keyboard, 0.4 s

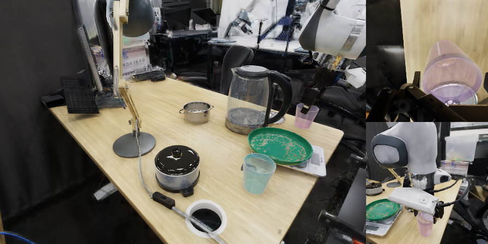R 472 331 680, -13 98 12, -72 -1 -69, 84. Camera 406, -1 49 87, 100 2 0

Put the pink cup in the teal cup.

-
